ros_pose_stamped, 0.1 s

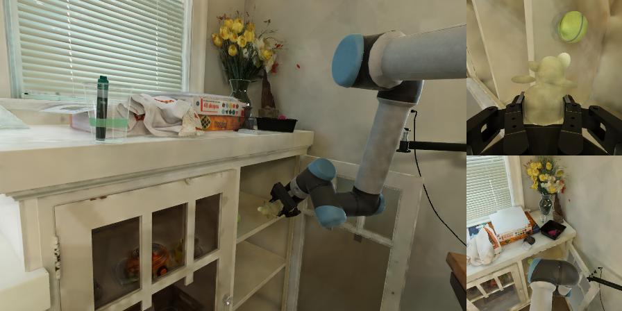R 613 -449 106, 56 -44 -70, 71 -18 69, 41. Camera 389 492 466, 40 -90 -17, -91 -42 6
pose: {position: {x: 0.6128, y: -0.4486, z: 0.1061}, orientation: {x: 0.759, y: 0.522, z: 0.117, w: 0.371}}
gripper: {position: 0.0413}

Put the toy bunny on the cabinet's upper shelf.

pose: {position: {x: 0.6864, y: -0.5094, z: 0.0799}, orientation: {x: 0.759, y: 0.522, z: 0.118, w: 0.371}}
gripper: {position: 0.0016}
